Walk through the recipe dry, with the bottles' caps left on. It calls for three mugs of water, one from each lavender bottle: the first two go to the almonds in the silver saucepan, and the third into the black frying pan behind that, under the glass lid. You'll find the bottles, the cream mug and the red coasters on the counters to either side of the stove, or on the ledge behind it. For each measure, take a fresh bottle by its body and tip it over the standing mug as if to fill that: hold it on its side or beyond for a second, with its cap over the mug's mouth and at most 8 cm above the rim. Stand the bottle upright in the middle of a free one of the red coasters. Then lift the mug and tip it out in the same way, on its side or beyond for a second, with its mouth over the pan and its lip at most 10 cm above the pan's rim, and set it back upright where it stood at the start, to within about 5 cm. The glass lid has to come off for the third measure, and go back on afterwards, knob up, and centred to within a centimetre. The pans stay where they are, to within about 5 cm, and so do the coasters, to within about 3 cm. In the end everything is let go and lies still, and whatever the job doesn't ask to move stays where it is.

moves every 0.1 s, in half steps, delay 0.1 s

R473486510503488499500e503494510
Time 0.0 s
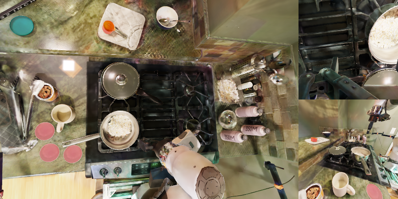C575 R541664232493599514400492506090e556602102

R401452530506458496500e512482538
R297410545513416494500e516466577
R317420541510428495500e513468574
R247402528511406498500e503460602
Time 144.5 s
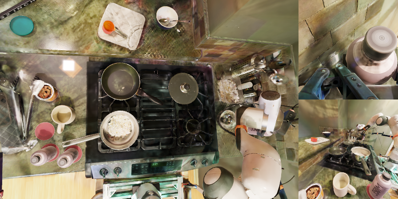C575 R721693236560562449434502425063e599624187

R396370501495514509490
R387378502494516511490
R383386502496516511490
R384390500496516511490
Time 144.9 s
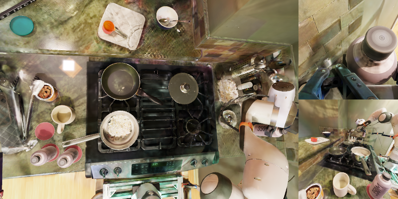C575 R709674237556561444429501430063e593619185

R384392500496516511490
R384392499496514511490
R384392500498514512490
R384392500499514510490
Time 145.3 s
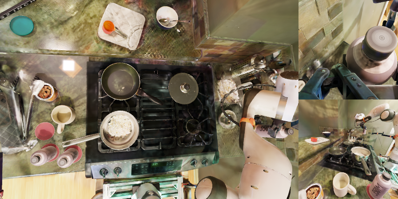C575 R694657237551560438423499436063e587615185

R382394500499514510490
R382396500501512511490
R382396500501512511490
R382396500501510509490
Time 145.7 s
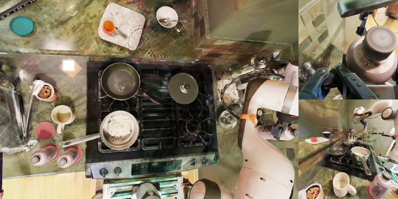C575 R678639236545560434418498443063e582613186

R415428501501506509490
R448462503499502508490
R478488503497500508490
R491502501497500509490
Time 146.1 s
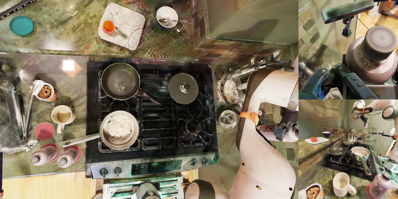C575 R666628236542561433416499446063e579612187

R493506502497498508490
R495504502497498508490
R495504502498498506490
R495502502
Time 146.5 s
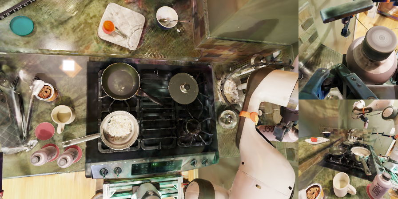C575 R666628236541561432416497446063e579613188

R495502502
R493502502
R493500502
R496500501
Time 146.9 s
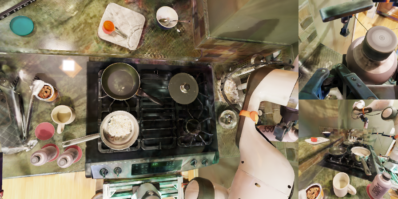C575 R665628237541561432416495446063e579613188

hold
hold
R497504501e500500500
R485510512504502499490e497500503
R467522529507504498490e491502508
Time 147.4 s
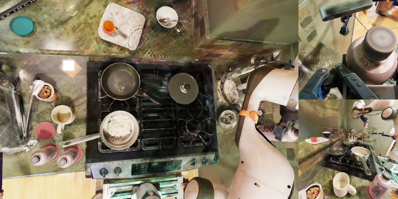C575 R665629237541562432416495445063e579613188

R445534549513506498490e483504513
R422546567516508495490e477506518
R401558580521512494490e469508521
R379566590523516495490e464510524
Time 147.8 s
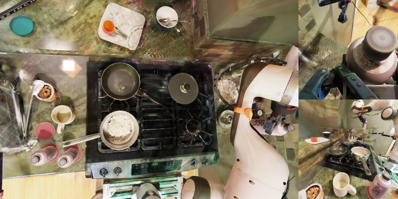C575 R656634244539566436416498446063e576614190

R358572595525518496490e459510526
R338576597525522496490e453512526
R320578595524526498490e449512527
R303576589524528498490e445512526
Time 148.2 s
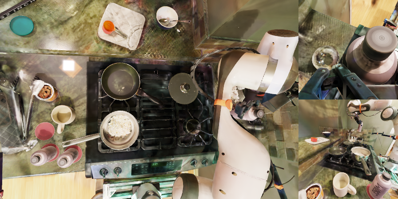C575 R633645259534574443412504453063e570615194

R288574582522532499490e439512524
R272570572521534501490e436512520
R262566558516536501490e432512519
R256560546515538501490e430512514
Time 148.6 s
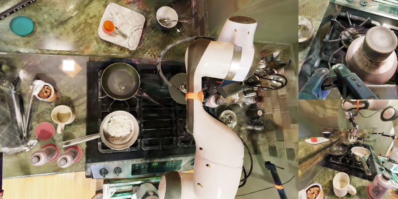C575 R593658274524582448406507468063e558617197

R253554530510540501490e428512512
R252548515506540500490e430512508
R258542498502540501490e431512504
R264536485498540499490e432512500
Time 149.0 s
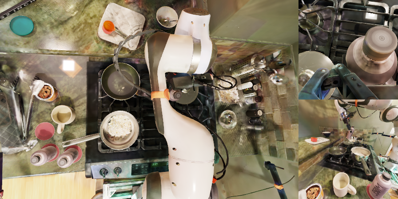C575 R552665279512586450401505484063e547619199

R277530473494538498490e436512497
R291522463492538497490e438512496
R308518456491536497490e443510493
R328512452489532496490e448510491
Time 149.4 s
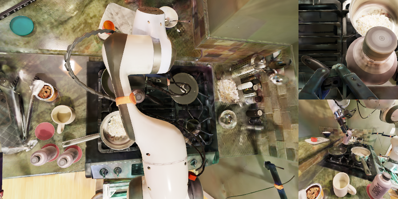C575 R520669275503585447400503498063e538620198

R352508452489530494490e455508491
R376506454489526494490e461508491
R402504458489522494490e469506492
R429504465489520494490e479506495
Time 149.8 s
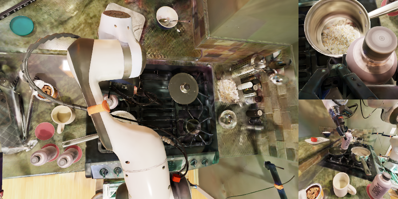C575 R494670268497583444401503510063e530621196

R457504477491516495490e488504498
R483504488494512494490e496502501
R500504494496510494490
R505502498495508496490
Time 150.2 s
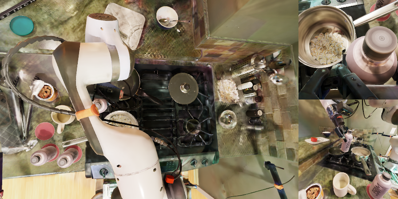C575 R486670264495581442401504514063e527622196

R505502498497508497490
R505502498497508497490
R505502498497508497490
R505502498497506497490
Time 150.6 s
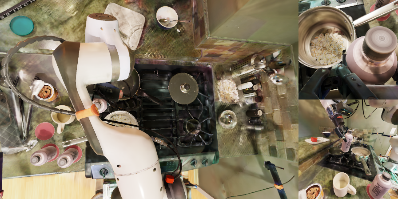C575 R486670264495581442401505515063e527622196

R505502498
R503502497
hold
R497502497
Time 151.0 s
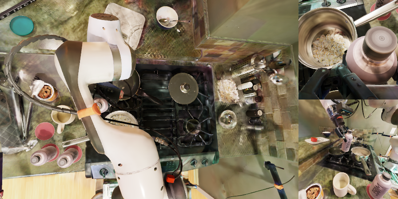C575 R487670264495581441402507517063e528622196

R497500497
hold
hold
hold
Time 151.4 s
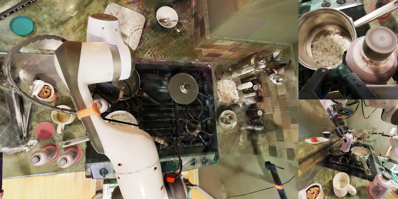C575 R487670264495581441402506517063e528622196

hold
R475508500504492514490
R449518502509484529490
R430526501514476539490
R422528499518472546490
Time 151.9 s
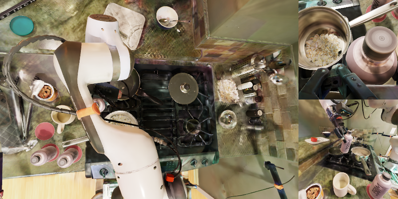C575 R483672265491581442401499514063e527622195

R422526494520472547490
R423524491519472549490
R428524488521472549490
R431524487521472549490
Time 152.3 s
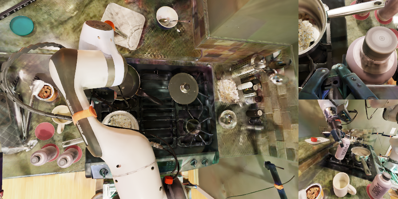C575 R470676265480582446403476500063e527619192

R432526488523472550490
R435526486524472548490
R437526487526474549490
R439524488526474549490
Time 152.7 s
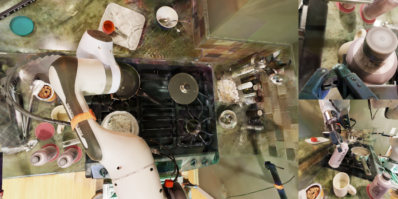C575 R458680264467580449412454485063e527616189

R441524488526476549490
R443524489527476550490
R446524490527476550490
R449524489530476548490
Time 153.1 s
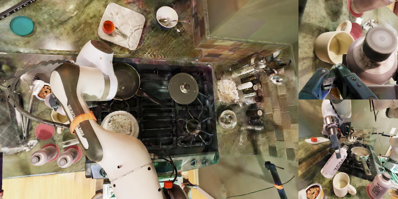C575 R448684263454574452429437470063e527614187

R453524490530478548490
R455522491532478549490
R460520493531480551490
R464520494532480549490
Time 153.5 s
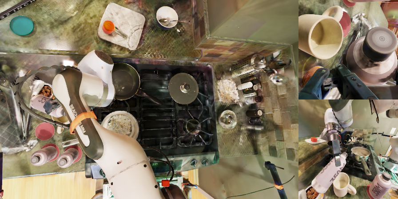C575 R437688261440565454453424454063e527613186

R466520495532482549490
R465522497532482549490
R478518501526488534490
R482520504525490532490
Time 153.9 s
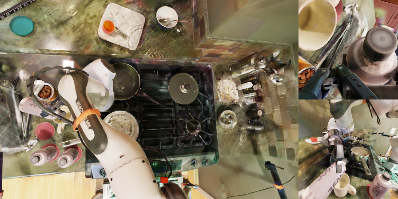C575 R432690258431556454473421445063e528613187

R481520506526490530490
R480520508526490530490
R486520510522494522490
R490520511519496519490
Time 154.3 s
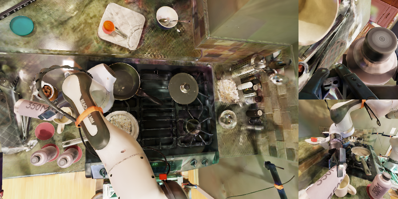C575 R428692257425549454488423438063e528614188

R490520511519496519490
R490520509519496519490
R489520509521494520490
R489522509521494520490
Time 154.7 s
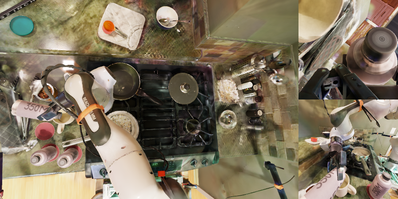C575 R426693257422544455496425434063e527615189

R492518510518496517490
R498516512513498511490
R502512511511500506490
R504508512511500504490
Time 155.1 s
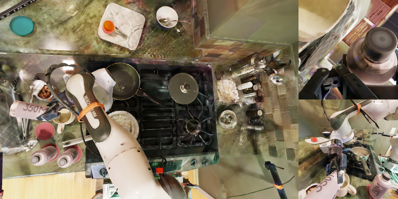C575 R424695257420540455502427431063e527617190

R505506510509500503490
R503506510509500503490
R503506510508500503490
R502506507506500500490
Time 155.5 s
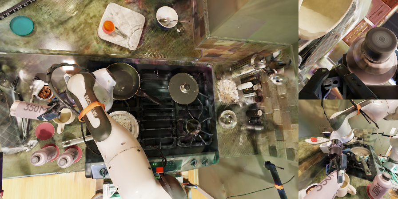C575 R425695257420540455504429430063e527617190

R501504504
hold
hold
hold
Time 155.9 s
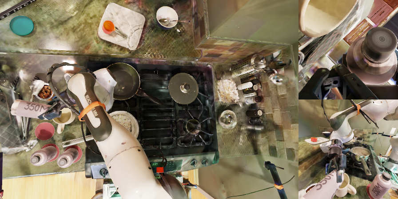C575 R425696258420541456504430428063e527617190

hold
R498494495489506488490
R494488492478512478490
R492484487469516468490
R493480483464518462490
R496478480464518458490
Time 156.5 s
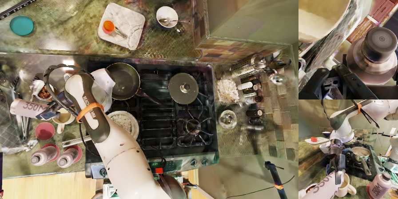C575 R423696257420542457494423436063e527616190

R498480480464520456490
R499484483464520456490
R499486483464522456490
R501490484464522456490
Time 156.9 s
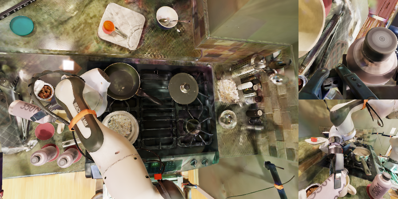C575 R422694254425548455474416453063e526615187

R501492484464522456490
R501492485464522456490
R501492485464522456490
R499492485464522456490
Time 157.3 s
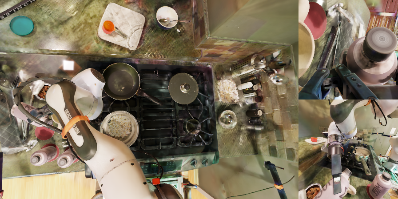C575 R421693251429554454454416472063e525613185

R499492485464522456490
R499492483464522456490
R502492482464522456490
R503492480462522455490
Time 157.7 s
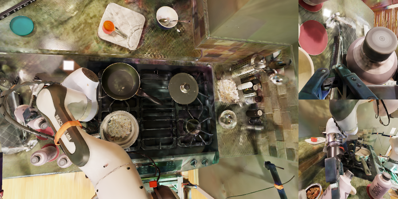C575 R419693248435558452435424496063e523613183

R503492480462520457490
R503494480462520457490
R502496482462520455490
R502500482463522454490
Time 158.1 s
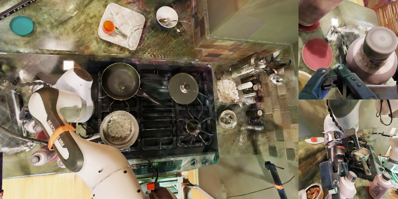C575 R418692245439560449425435514063e522613182

R499502483463522454490
R498504480463522454490
R498504480463520454490
R498508480464520452490
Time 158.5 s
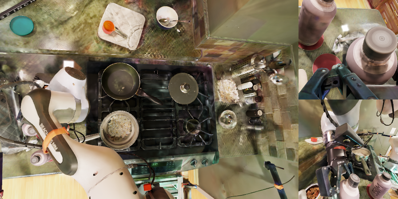C575 R417692241444561445418455534063e520614182

R498510480464520452490
R496516480466520450490
R493522477467520449490
R494538481475516456490
